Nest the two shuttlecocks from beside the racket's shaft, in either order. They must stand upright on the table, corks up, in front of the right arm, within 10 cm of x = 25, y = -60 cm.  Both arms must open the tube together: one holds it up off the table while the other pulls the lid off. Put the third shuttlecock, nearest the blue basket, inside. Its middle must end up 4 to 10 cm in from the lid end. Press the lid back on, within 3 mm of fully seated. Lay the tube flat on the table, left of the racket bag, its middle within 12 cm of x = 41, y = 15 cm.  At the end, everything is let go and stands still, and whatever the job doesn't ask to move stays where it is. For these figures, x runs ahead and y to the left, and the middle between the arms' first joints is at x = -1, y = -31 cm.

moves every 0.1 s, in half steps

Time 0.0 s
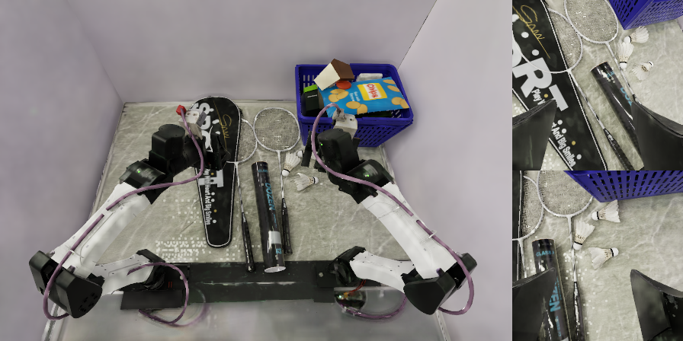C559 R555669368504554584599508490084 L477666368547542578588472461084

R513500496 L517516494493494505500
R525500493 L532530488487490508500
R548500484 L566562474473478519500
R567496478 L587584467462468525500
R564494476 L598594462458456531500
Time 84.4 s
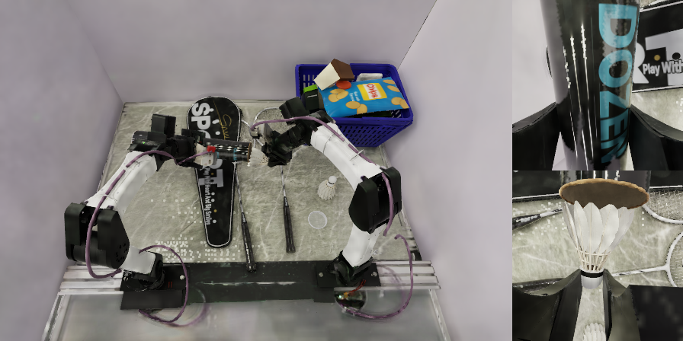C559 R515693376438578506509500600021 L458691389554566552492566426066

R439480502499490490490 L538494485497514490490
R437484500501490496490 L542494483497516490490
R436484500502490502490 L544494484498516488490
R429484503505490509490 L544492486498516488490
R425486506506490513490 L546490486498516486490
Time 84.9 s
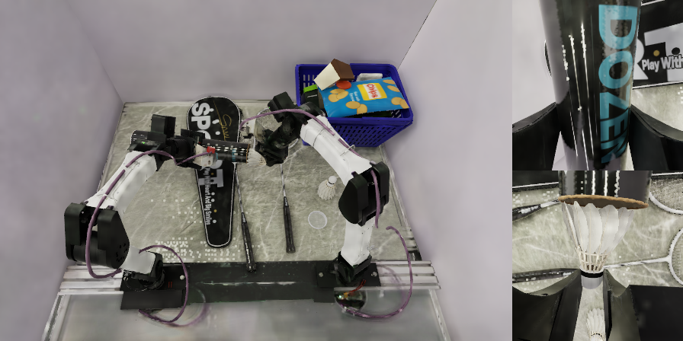C559 R515692375448585503509502600021 L457692389553567552490566425066

R420486508506490517490 L546490486498516486490
R422484510506488519490 L546488488498514484490
R422482510507488521490 L548486488498514484490
R424480510507488521490 L550486488498516482490
R424480510509488523490 L550486488498516482490
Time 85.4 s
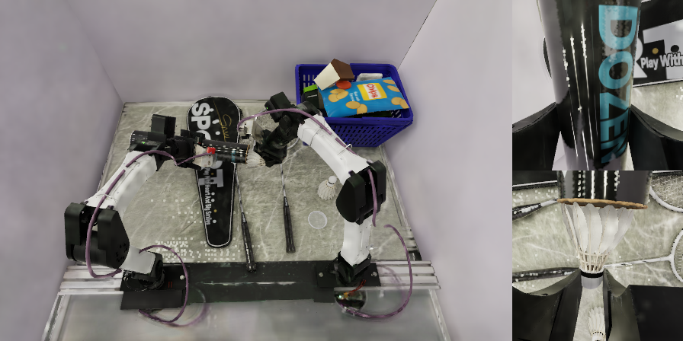C559 R514693375450587502510503599021 L456693389552568552489565425066

R424480510509488523490 L550486488498516482490
R424480510509488523490 L550486488498516482490
R424480510509488523490 L550486488498516482490
R424480510509488523490 L550486488498516482490
R442484509512488534490 L550484488498516482490
R459488505513490544490 L550484488498516482490
R484494502515490556490 L550484486498516482490
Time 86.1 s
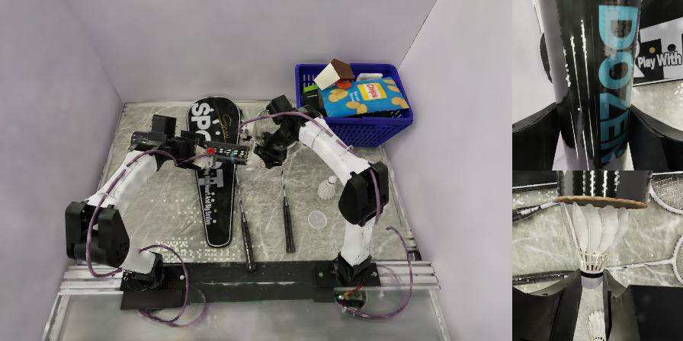C559 R514695374446584503510503599021 L456694388552569551489564424066

R504486501518490565490 L552478490503514480490
R501476506517490553490 L547476494505514480490
R504468513522492547490 L533478498504508486490
R502468514521492539490 L510484499503504492490
R509476507520494535490 L502494496
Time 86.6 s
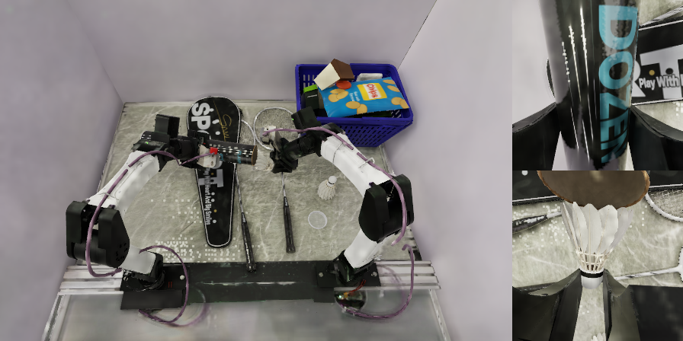C559 R520696372427568506511502599021 L464691387562563547490566425066

R511474507519496529490 L498496498
R511474507516498520490 L490498501501496504490
R510476503514498516490 L486498502501494506490
R510480501511498511490 L485500504501494506490
R512486498509500511490 L485502504501494506490
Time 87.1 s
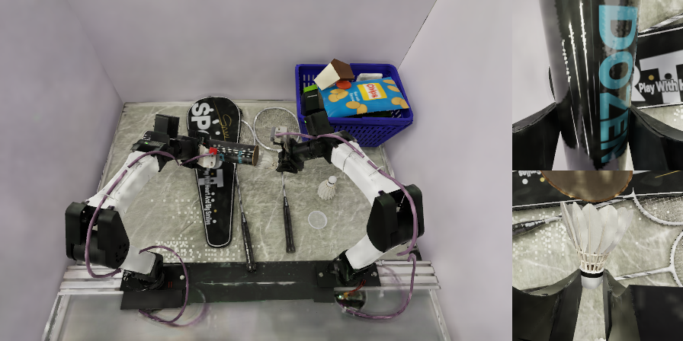C559 R523694372421560512513498599021 L465690387564562546490566426066

R514488498507502509490 L487504504501494506490
R515488496507502509490 L488504502499496506490
R512488498507502507490 L492504501
R506488501505500507490 L496502499
R502490502503498506490
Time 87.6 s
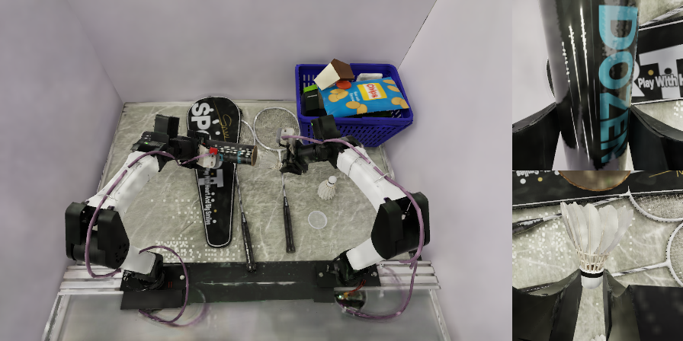C559 R525693372420558515515495599021 L463691387561564547490565425066

R498492502
R500494502
R500496502 L500496502
R500496502 L502496502
R500496502 L501496504
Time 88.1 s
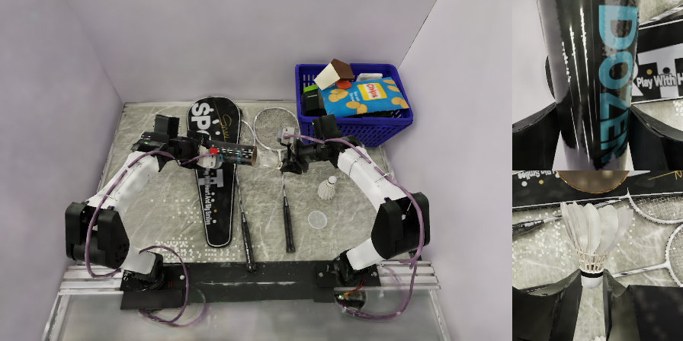C559 R526692372419557515515495599021 L463691386561564547490565425066

L501496504
L502496502
L500500502
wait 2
R499488496501504496490
R497476490499506492490
R496464485497508490490
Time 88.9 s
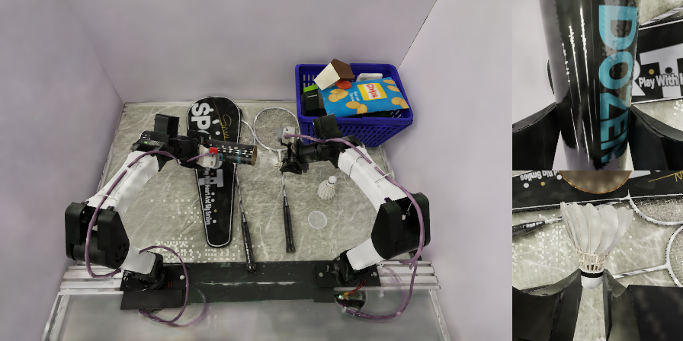C559 R525692371419556515515496599021 L463691387561564547489566425066

R498454484498512486490
R496460487500510488490
R499476492497510490490
R496492498495506491490
R492500501495504491490
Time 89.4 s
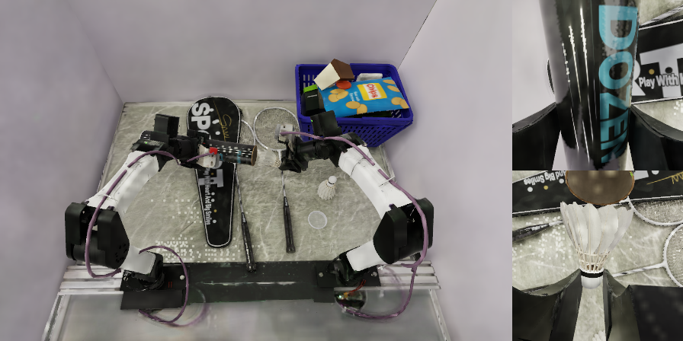C559 R524686370420558516516494599021 L463691387561564547489566425066

R492498503495504493490
R487504504495502493490
R487508506493502493490
R483508508495502493490
R487506506495502493490
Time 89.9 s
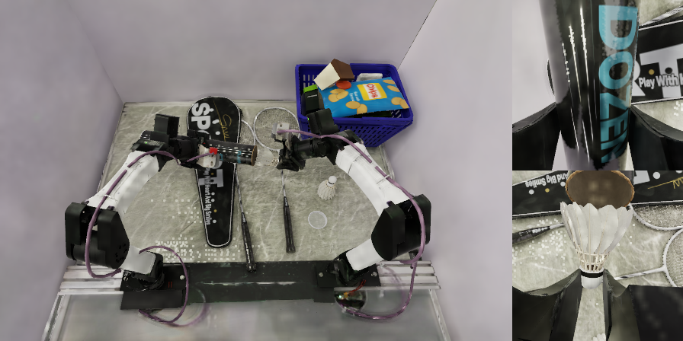C559 R522686370420559514514495599021 L463691387561564547489566425066

R491504505495504493490
R495502505497504494490
R498502504497504494490
R498504502497504494490
R498504502497504494490
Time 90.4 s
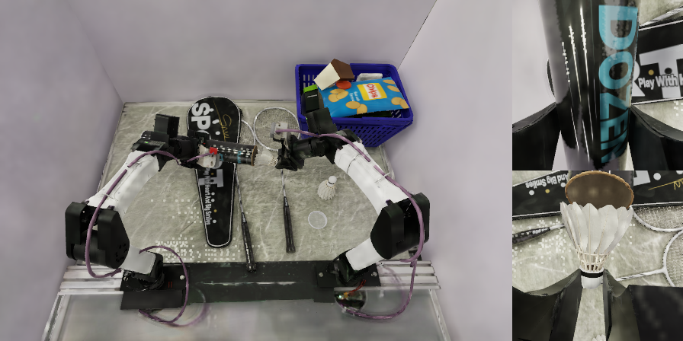C559 R521686371421559514514495599021 L463691387561564547489566425065

R498504502497504494490
R500504502497504496490
R502504502
hold
hold
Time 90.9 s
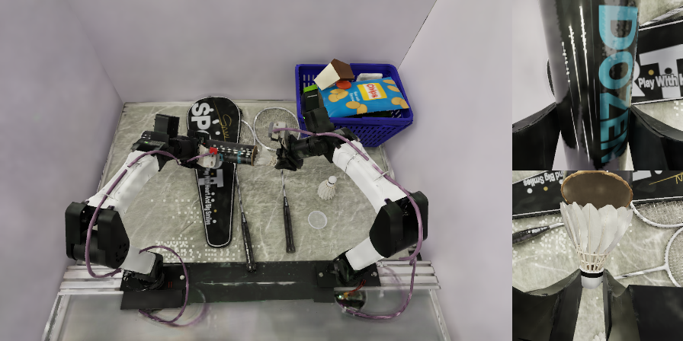C559 R521687371423561515516496599021 L463691387561564547489566425065

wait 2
R494500501
R488502502500496500490
R481506504
R479508505498494500490
R479508505
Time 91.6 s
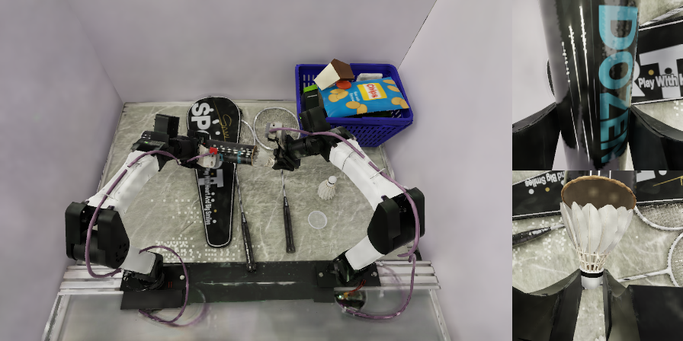C559 R519688371423562512514498599021 L463691387561564547489566425065

R479502509500494500490
R477496507499496490490
R477490505496498481490
R473488505494498471490
R477490503491500463490
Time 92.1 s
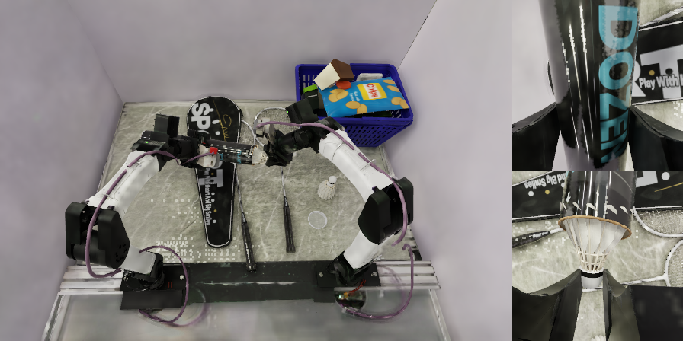C559 R513686373428569509511498599021 L463691387561563547490566425066

R477494503491502461490
R482496502492504465490
R488500498492504469490 L500502498
R494502497493506475490 L498504498
R496504498494504481490 L499504496
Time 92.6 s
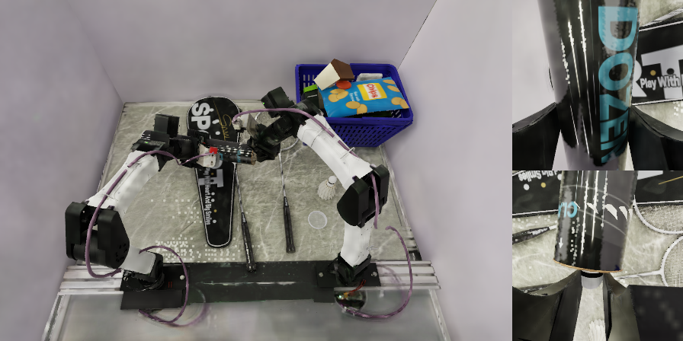C559 R506684375441580506510500599021 L463690387561563548489566426066

R499504496494504483490 L498502498
R496504498495502489490
R492506499497502492490
R486506500
R486504500
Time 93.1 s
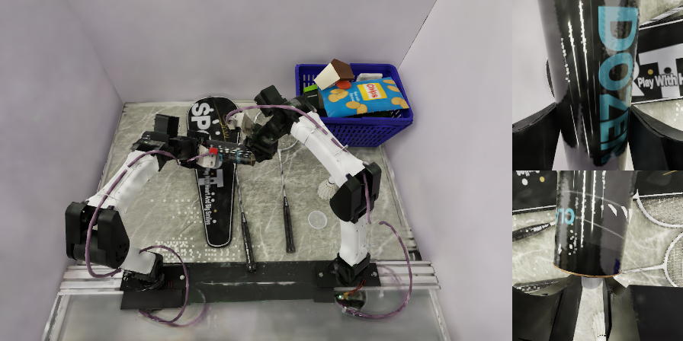C559 R506685375447585505512501599021 L463691387561564547489565425066

R488504502
R490502501
R490502501 L502498500
R490502501 L504496502
R490502501 L502498502
R490502501 L502496500
R490502503 L502498502
R490502503 L502496500
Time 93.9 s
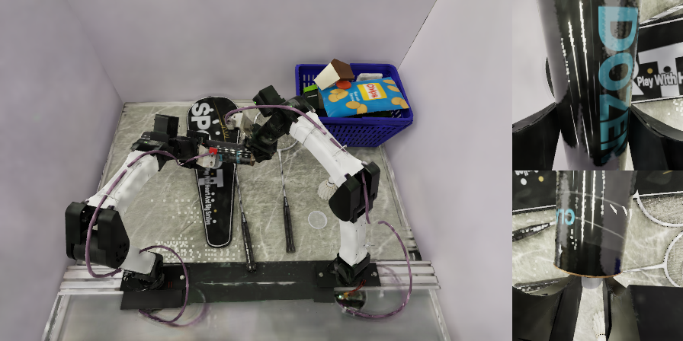C559 R505685375448585506513501599021 L463691387560564547489565425066

R490502503 L504496502
R492500501 L504496501
R492498501 L506496501
R492498501 L506496501
R492498501 L506496501
R492498501 L506496501
R494498499 L506496501
R494498499501498504514 L506496501
R496498499 L506496501
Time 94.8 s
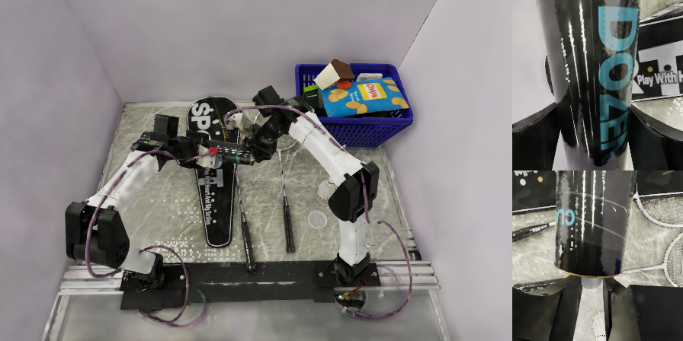C559 R505685375448585506512501599026 L462691387559565548490565425066

R496496499504498519500 L506496501
R498494502508500533490 L508498497
R496490501510500546489 L511498495
R494476501511500554491 L513496496501504494490
R492466503513500558500 L510496497
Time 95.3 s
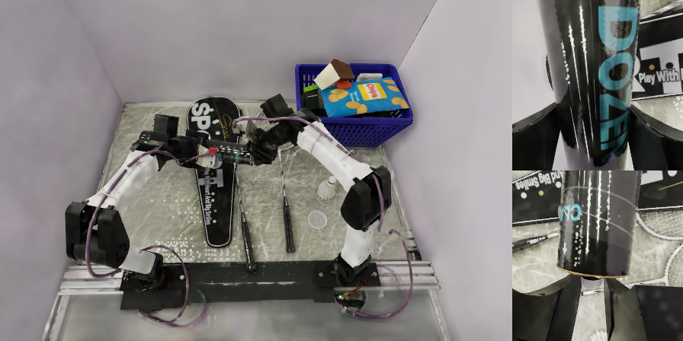C559 R504688375435576509513499599023 L462691387559565548489565425066

R487466504512498560500 L508496497
R483466506512498560500 L508498497
R481464506512498560500 L509498495
R479464505510496548500 L507498495
R477462503509494537500 L507498495
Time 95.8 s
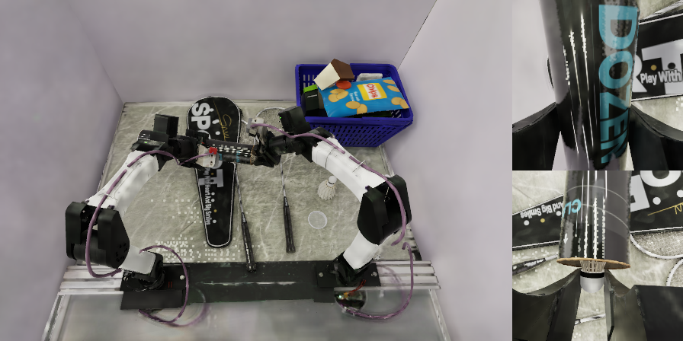C559 R504689376419557514516498599023 L462691388559564549489566426066

R480460501509494527500 L507498495
R482462496507492521500 L509500491
R485464490508492519500 L511502489
R487464490506490517500 L512502487496504498490
R487466488506490517500 L512502487496504498490
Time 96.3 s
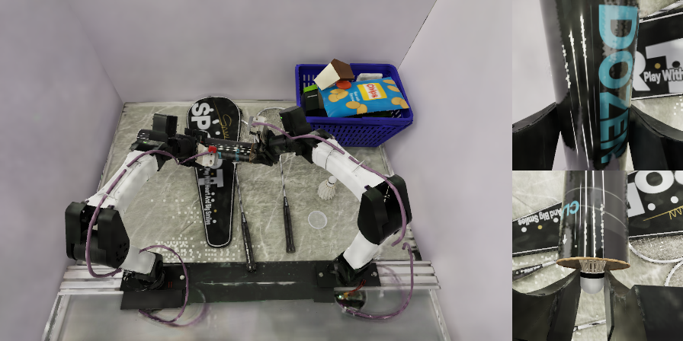C559 R503689377417553516518497598023 L461691389558564550490567426066

R487464488506490517500 L514504488496504498490
R487464488506490517500 L514504488496504498490
R487466488506490517500 L512504487496504498490
R496464483506492517500 L514504486496504498490
R503464480506492517500 L512504485494504497490
R503464478504492517500 L512504485494504497490
R509460479502494516500 L512504485494504497490
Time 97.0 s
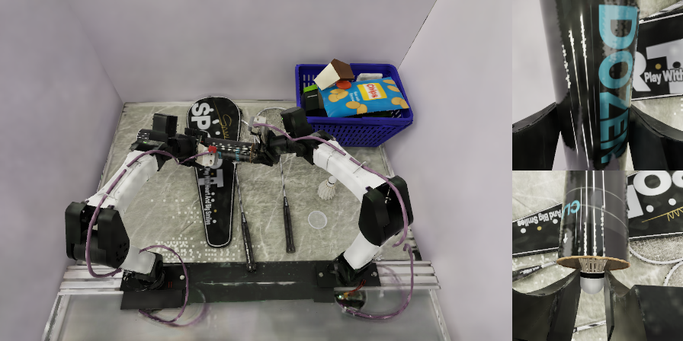C559 R503688377416552517518496598023 L461690389559563550490567427065

R513460479500496518500 L512504485494504497490
R513460479500498518500 L510504487496504499490
R512460481498502518500 L510506487
R510460485496504518500 L505506489
R507458489498506518500 L501506490
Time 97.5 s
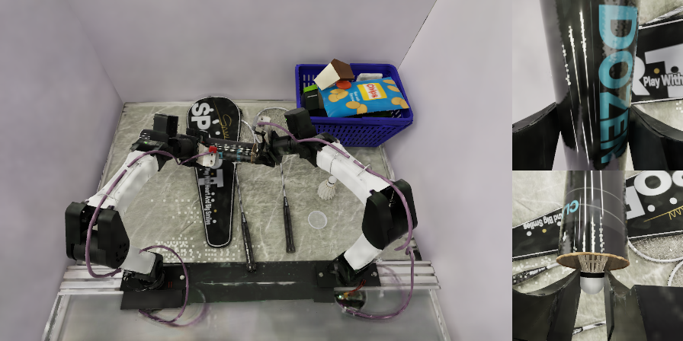C559 R504687376415549518520500598023 L463690388561562549490567427065

R505458491498506518500 L499508492
R505460493500504516500 L499508492
R505462493502502514500 L499510492
R507466495504500513500 L499510494
R515478496503502506500 L484512498495496505490
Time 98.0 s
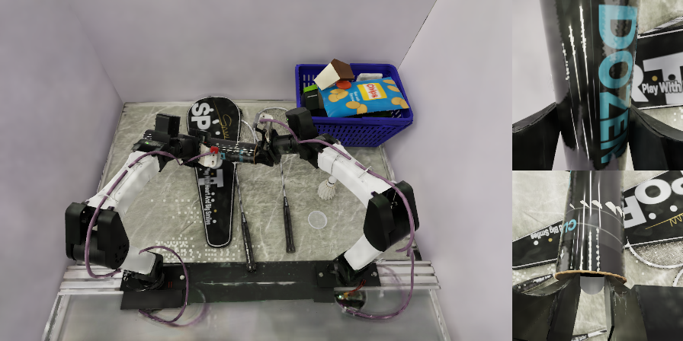C559 R503684375412544518521503598024 L465689387563561547490567427066

R517482496503504504500 L480512499497496508490
R516482498 L480512499497496508490
R514484500 L478514501497494508490
R510490501 L475512503499492510490
R508498503 L477512503499492508490
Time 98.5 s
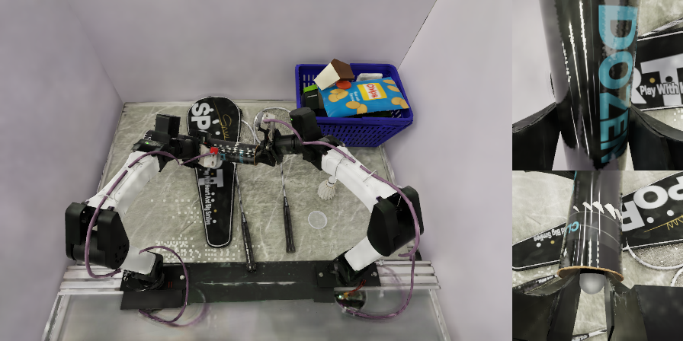C559 R504681374411541519521501598024 L466690386564561546490566426066

R505506505 L479510503499494508490
R503508504 L485508504499494506490
R506510503 L487506504
R504510502 L491502505
R504510502 L496500503
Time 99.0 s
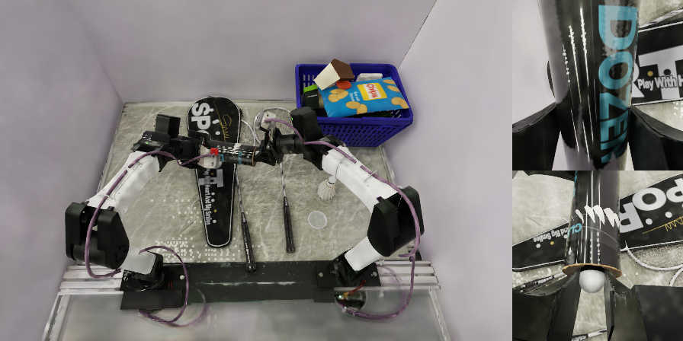C559 R504680374411541519521501598023 L464691386561564547489566425065

R504510501
R504510501
R504510501
R504510501
R502508500
R502508500
R502508500
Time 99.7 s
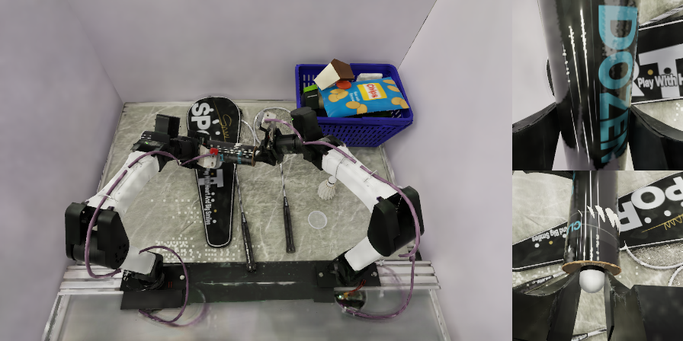C559 R504681375411541520522501598023 L463691386561564547489565425065

R500506498
R500506498
R500506498
R500504500
hold
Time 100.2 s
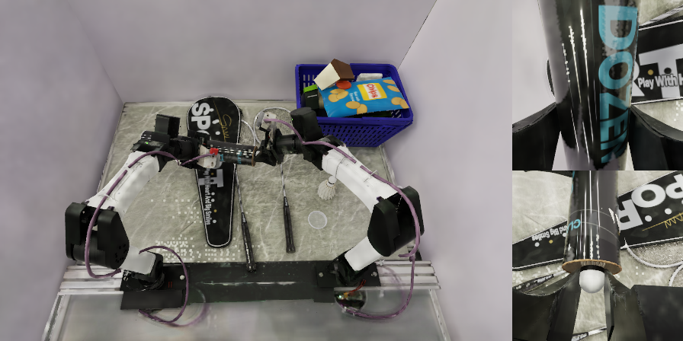C559 R504681374411542520522501597023 L464691387561564547489566425065

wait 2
R496508499498498500500
R496512499496498498500
R492516501
R488520502494496497500
R488520502494496497500
R483516504496496498500
R479510503
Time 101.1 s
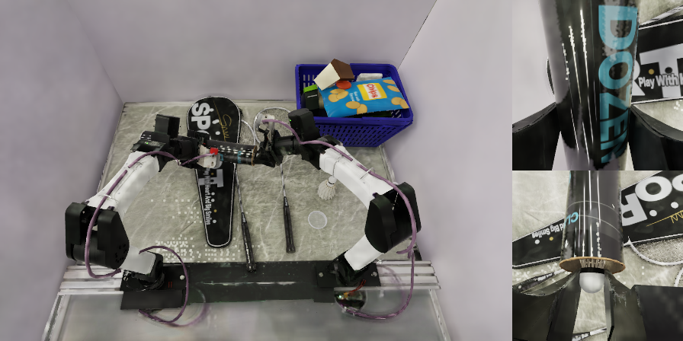C559 R504685375412544518522505597023 L463691387560564548489566425065

R479502503
R481494504
R485490506
R485486506
R485486506
R485486506
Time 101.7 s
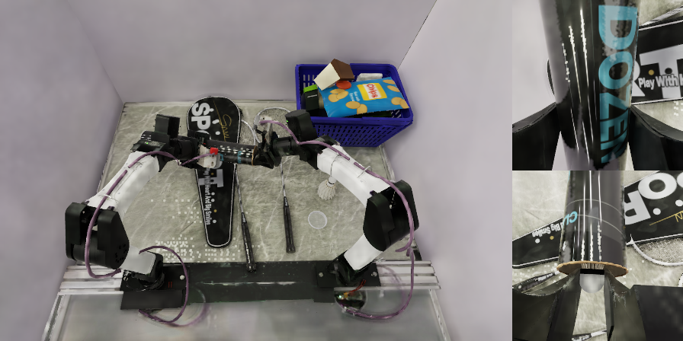C559 R503686374413545517521505598023 L464691387561564548489566425065

R487486506
R491488505
R496488503
R498492504
R498492502
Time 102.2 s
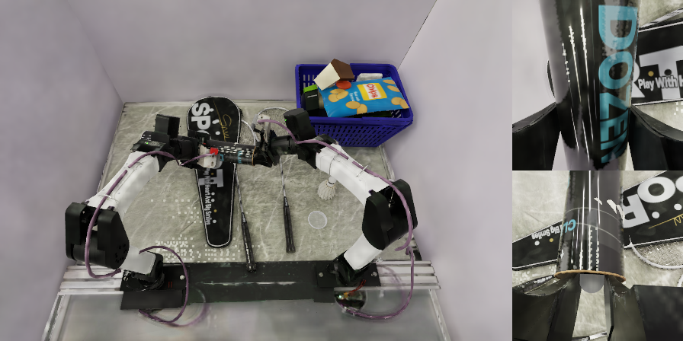C559 R502685375412545517521504598023 L464691387561563547490566425065

R498494502
R498494502
R498494502
R498494502
R498494502
R498494502
R498496502
R498496502
R500496500
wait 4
R500498500500498500510
R500498500500498500510
R500498500500498500508
hold
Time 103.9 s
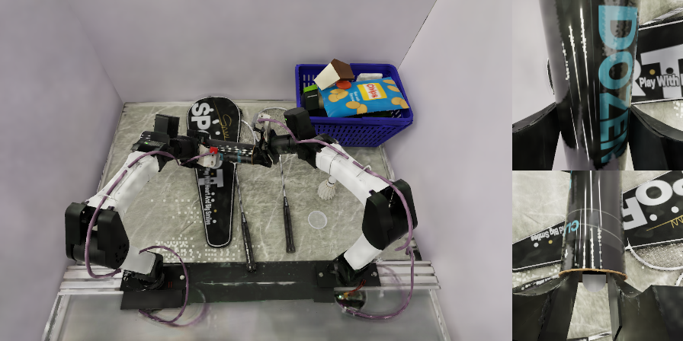C559 R501685376412544517521504598032 L463691387560563548490566425065

hold
R500502498
R511500495
R519498492500502500500
R538494489500506502500
R555490483502510502500
